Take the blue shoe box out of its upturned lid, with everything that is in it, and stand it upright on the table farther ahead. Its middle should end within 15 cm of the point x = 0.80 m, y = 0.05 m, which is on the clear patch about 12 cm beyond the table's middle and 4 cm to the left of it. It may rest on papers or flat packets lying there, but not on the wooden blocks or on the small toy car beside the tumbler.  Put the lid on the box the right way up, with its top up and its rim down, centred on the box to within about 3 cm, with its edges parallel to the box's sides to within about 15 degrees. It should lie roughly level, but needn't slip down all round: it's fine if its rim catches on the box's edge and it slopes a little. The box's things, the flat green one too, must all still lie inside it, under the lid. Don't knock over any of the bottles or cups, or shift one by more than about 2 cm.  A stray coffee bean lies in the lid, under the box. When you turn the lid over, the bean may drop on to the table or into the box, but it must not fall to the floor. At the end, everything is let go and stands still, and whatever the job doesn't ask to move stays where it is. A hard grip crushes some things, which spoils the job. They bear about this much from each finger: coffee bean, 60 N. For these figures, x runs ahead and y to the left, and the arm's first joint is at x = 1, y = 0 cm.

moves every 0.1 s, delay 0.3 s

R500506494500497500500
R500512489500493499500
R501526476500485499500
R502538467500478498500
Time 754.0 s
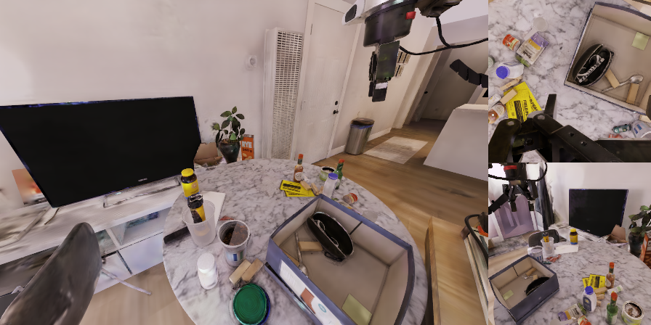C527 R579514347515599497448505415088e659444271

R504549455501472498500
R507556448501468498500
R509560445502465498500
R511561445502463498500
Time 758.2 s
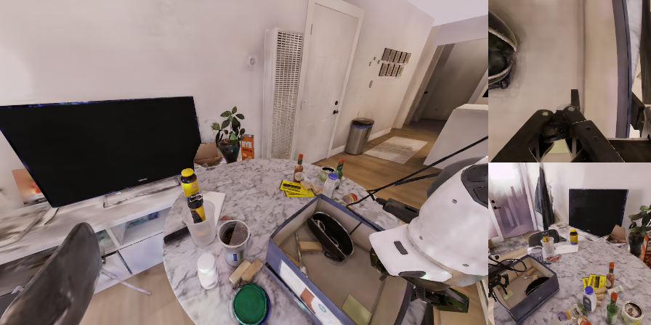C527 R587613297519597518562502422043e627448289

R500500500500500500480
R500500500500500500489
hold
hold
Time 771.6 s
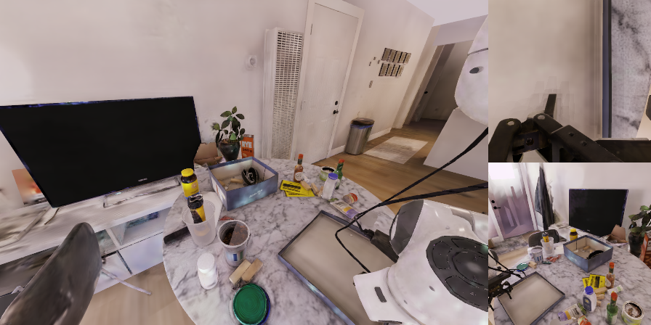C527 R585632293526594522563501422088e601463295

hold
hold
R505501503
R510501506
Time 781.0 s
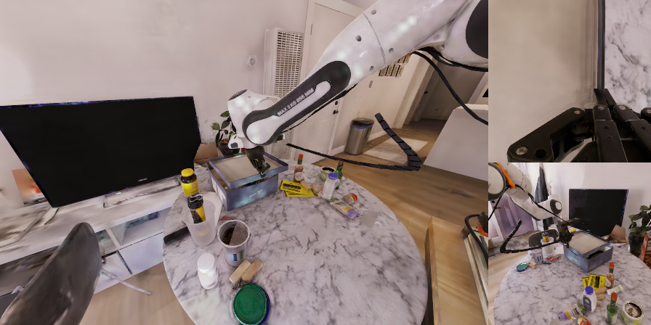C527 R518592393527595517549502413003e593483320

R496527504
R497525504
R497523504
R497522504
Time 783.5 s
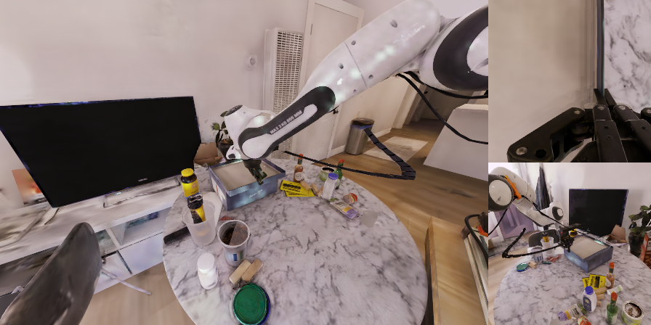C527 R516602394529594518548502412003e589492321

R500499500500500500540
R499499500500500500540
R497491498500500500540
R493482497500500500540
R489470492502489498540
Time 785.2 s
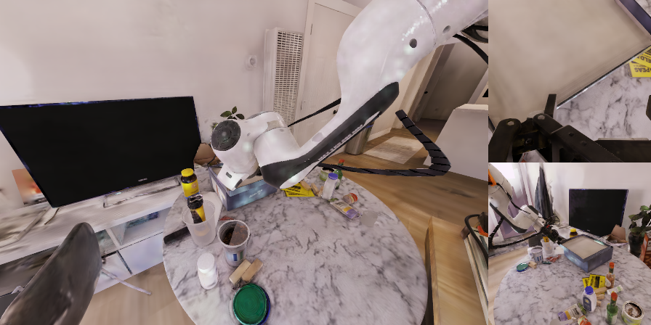C527 R507585383519569570598479494088e591476304

R511498493518456465500
R513504500521458465500
R514508504523460465500
R516516511527462465500
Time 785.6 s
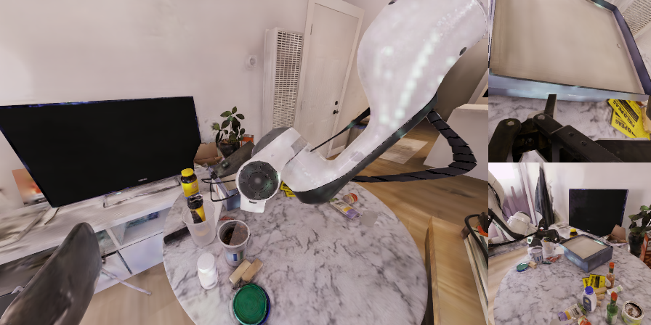C527 R508584379501550586578446531088e592472298

R517522517530465464500
R517530526534469465500
R515537532537471467500
R504532536530479475500
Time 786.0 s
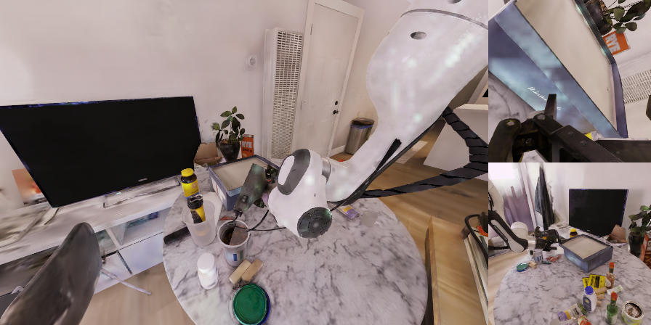C527 R511588380479533592544419539088e592472295

R493525537523485482500
R482512533515492490500
R475501530509496495500
R477496522506498497500
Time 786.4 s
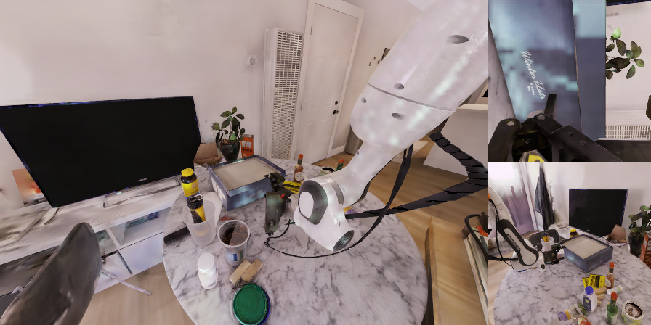C527 R519600390456513589502401516088e584482296

R483495515504500498500
R490497511503500498500
R493499509502501497500
R494499509502501497500
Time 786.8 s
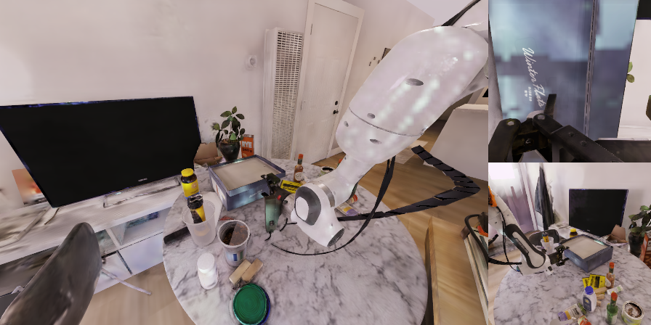C527 R516602396452508587497400507088e580490297

R494499508502501497500
R495499508
R497501505
R499502502
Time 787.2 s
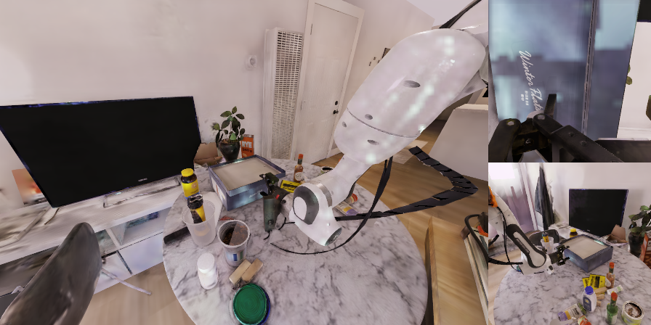C527 R515601397451507587496400506088e580490298

R500502500
R500502498
R501501498
hold
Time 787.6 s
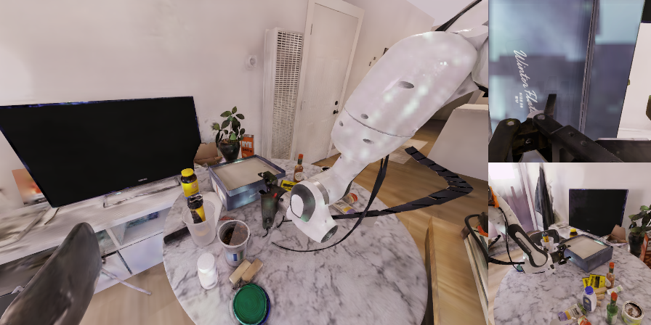C527 R514601399452507587494400504088e580491299

hold
R502499500
R502499500
hold
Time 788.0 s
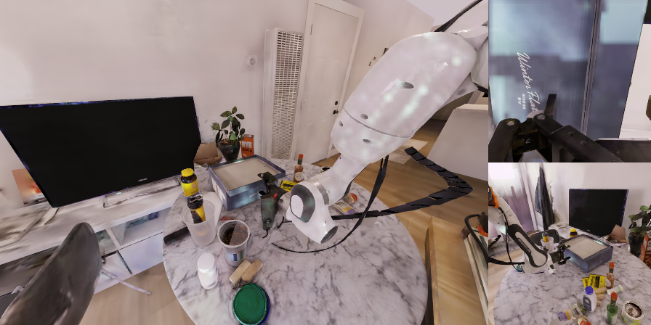C527 R513601399452507587494400505088e580491299

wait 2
R501499500500500501460
R501499500500500501460
R501499500500500501460
R501499500500500501460
R501499500500500501460
R501499499500500501460
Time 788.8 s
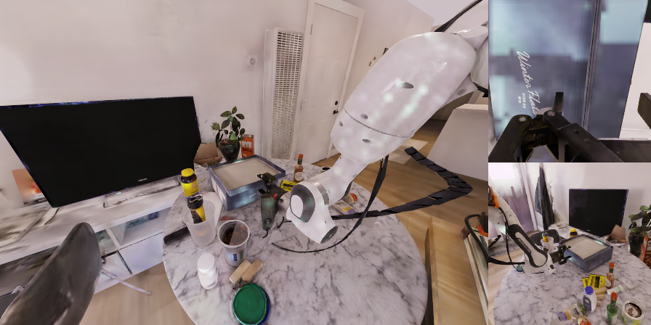C527 R513601399452507588494400505071e580491299

R501499499500500501460
R501499499500500501461
R501500499500500500467
R501499499500500500468
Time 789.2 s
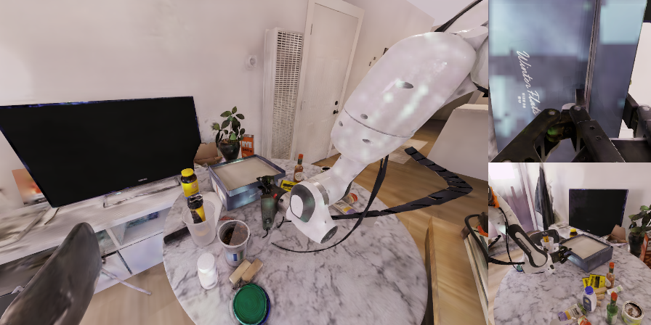C527 R513601399452507588494400505035e580491299

R501499499500500500468
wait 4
R501490499
R500481500
R499459500499500502490
R498439500498500503490
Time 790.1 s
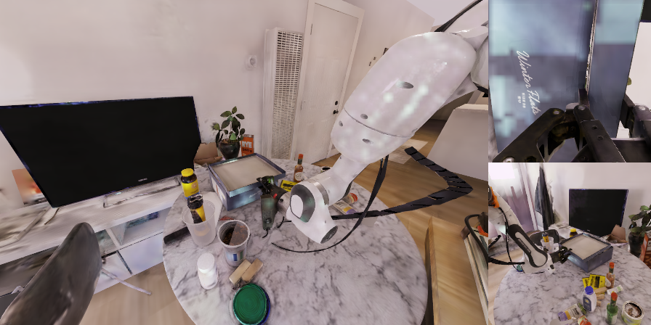C527 R514601399452507588494400505032e580491299

R498423501493500512490
R499414500487500520490
R497416501481500531490
R496421504477500538490
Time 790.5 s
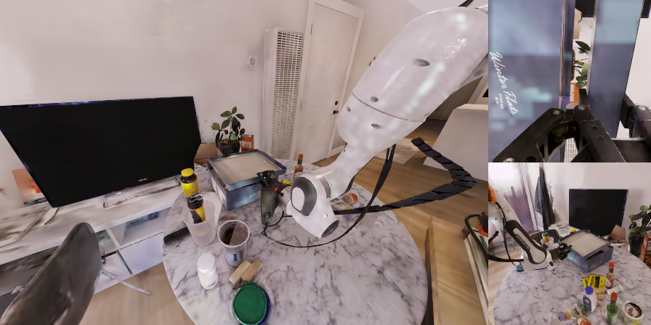C527 R513592399453506588499400506032e584484299

R495432508475500542490
R493441511474500544490
R491452512473500545490
R489460512474500545490
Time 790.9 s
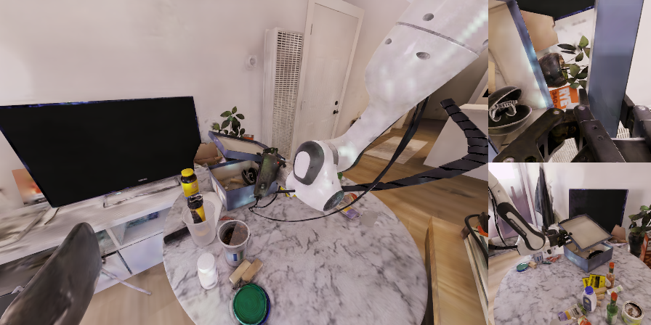C527 R512568401454506589531407522032e595469298

R485470513474500546490
R482478514474501546490
R481489515475500545490
R481497516475500544490
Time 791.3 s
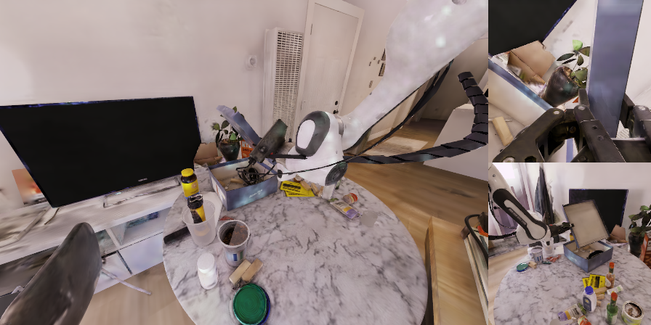C527 R511553404454507589569440540032e605461300

R482503515476500542490
R483508514477500540490
R484513511478500539490
R485517508479500538490
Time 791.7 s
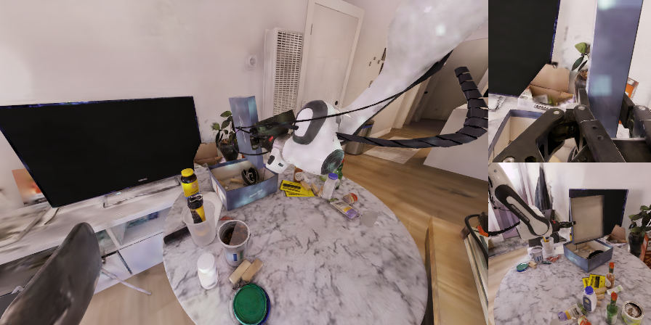C527 R509549407454507589588490546032e607461303

R486522507479500538490
R487524507479500538490
R488529507480501539490
R489532508481501539490
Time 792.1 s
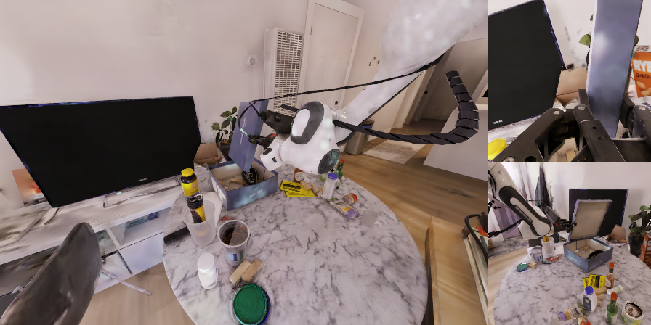C527 R508551408454508588584536540032e607462306

R488540508481501539490
R488546508481501538490
R488550508484501534490
R488553508486501530490
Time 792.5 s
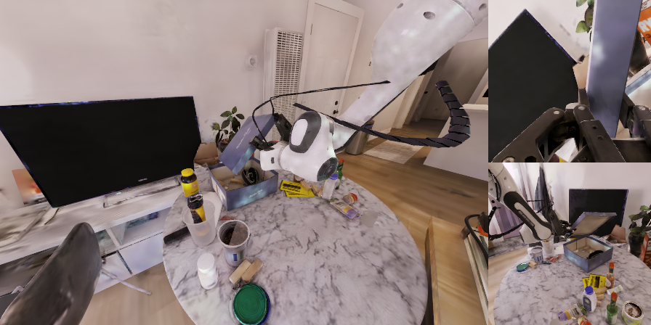C527 R508559408453510588563573526032e605465309

R487554508488500526490
R487554507490499523490
R488549508493499517490
R489547507495499512490e477538511
